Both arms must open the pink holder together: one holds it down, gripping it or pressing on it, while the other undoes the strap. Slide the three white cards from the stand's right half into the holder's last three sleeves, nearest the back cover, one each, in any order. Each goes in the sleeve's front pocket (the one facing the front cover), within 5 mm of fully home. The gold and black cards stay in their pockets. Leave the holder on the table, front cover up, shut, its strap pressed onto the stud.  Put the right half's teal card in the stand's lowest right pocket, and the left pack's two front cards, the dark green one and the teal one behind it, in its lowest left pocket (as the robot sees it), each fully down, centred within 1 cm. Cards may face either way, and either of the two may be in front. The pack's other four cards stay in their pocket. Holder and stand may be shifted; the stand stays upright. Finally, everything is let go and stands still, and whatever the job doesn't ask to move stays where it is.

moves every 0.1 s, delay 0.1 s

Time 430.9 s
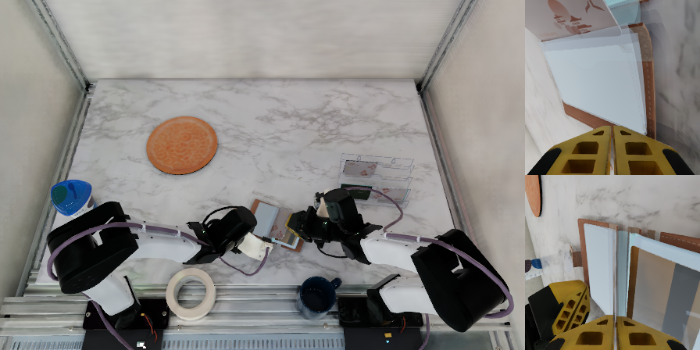C559 R521728352428560535555580477000 L498735356537574557455567441000

R499497501 L498514497497501504500
R499497501 L498514497497501504500
R499497501 L498514496497501504500
R499497501 L498514497497501504500
R499497501 L497514497497501504500
R499497501 L497514496497501504500
R499497501 L497514496497501504500
R499497501 L497514497497501504500
R501498500 L497514497497501504500
R503499499 L498514496497501504500
R505499499 L498514496497501504500
R508499498502499501500 L497514497497501504500
R509500495502499502500 L497514496497501504500
R510500494503499502500 L497514496497501504500
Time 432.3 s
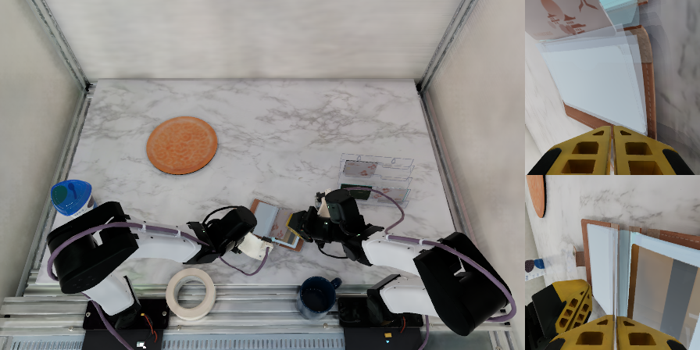C559 R522727352427558537554582479000 L498735356537574557455568441000

R508503494 L497514496497501504500
R512519489494499495500 L497514496497501504500
R514532485489500492500 L497514496497501504500
R515535485488500491500 L497514496497501504500
